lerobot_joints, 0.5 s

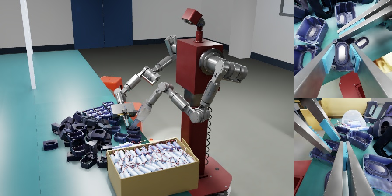R joints 159 -112 52 -16 -68 63 -117, 486 57 51, 6 91 -41, 100 -6 1, 0. L joints -106 -101 150 -101 12 90 -36, 456 79 54, 52 -22 -82, -40 -92 0, 29. Camera 943 1681 840, -32 -88 -34, -94 34 0
{"right_j1.pos": 158.5, "right_j2.pos": -112.2, "right_j3.pos": 52.5, "right_j4.pos": -16.1, "right_j5.pos": -68.4, "right_j6.pos": 62.5, "right_j7.pos": -117.3, "right_grip.pos": 0, "left_j1.pos": -106.3, "left_j2.pos": -100.6, "left_j3.pos": 150.4, "left_j4.pos": -100.9, "left_j5.pos": 12.4, "left_j6.pos": 90.4, "left_j7.pos": -35.9, "left_grip.pos": 40}

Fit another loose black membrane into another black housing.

{"right_j1.pos": 159.8, "right_j2.pos": -111.9, "right_j3.pos": 61.3, "right_j4.pos": -17.7, "right_j5.pos": -75.7, "right_j6.pos": 61.3, "right_j7.pos": -118.9, "right_grip.pos": 0, "left_j1.pos": -105.8, "left_j2.pos": -100.8, "left_j3.pos": 150.8, "left_j4.pos": -99.9, "left_j5.pos": 12.9, "left_j6.pos": 89.4, "left_j7.pos": -36.3, "left_grip.pos": 29}
